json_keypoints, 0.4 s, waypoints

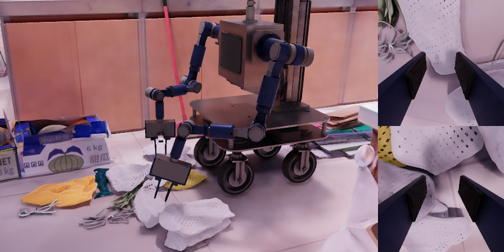R 376 -197 109, 0 -1 -100, 97 -24 0, 43. L 503 239 108, 30 -10 -95, -89 34 -31, 39. Camera 906 1671 960, -32 -88 -34, -94 35 0
{"right": {"points": [376.0, -196.1, 229.4, 345.1, -189.5, 109.4, 406.7, -204.7, 109.5]}, "left": {"points": [467.1, 250.6, 221.8, 476.7, 249.2, 98.6, 529.1, 229.1, 117.1]}}

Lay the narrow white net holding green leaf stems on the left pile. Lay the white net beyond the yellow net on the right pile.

{"right": {"points": [400.2, -141.5, 208.5, 370.8, -128.5, 88.5, 429.4, -153.8, 88.4]}, "left": {"points": [477.4, 217.8, 185.6, 492.8, 208.9, 63.5, 545.3, 196.8, 84.7]}}
